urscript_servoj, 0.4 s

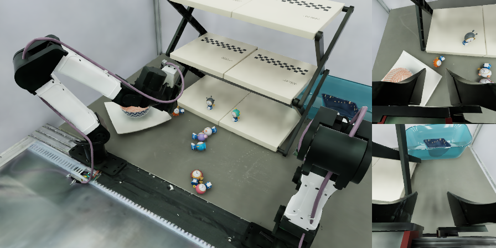R joints -3 79 7 60 -4 4, 333 -311 77, 97 1 -23, -1 -100 -9, 86. L joints -33 64 19 16 -32 -10, 297 217 89, 90 5 -42, 1 -99 -10, 53. Camera -395 -261 700, 65 38 -65, 51 -86 0
servoj([-0.0544, 1.3793, 0.1214, 1.0484, -0.0649, 0.0755]) # right
rq_move(0) # right
servoj([-0.5764, 1.1201, 0.3351, 0.2814, -0.5646, -0.1732]) # left
rq_move(96) # left

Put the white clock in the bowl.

servoj([-0.7343, 1.3024, 0.5769, -0.0125, -0.5351, -0.3630]) # left
rq_move(97) # left
